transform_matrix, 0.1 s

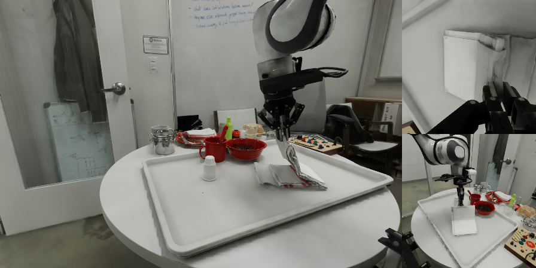R 494 9 144, -11 -18 -98, 55 81 -21, 9. Camera 127 480 297, 85 -46 -25, -48 -88 -1
matrix: -0.829 0.548 -0.110 0.494 0.559 0.810 -0.177 0.009 -0.008 -0.209 -0.978 0.144; gripper: 0.009

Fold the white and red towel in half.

matrix: -0.824 0.546 -0.154 0.509 0.567 0.791 -0.229 0.026 -0.003 -0.276 -0.961 0.109; gripper: 0.000
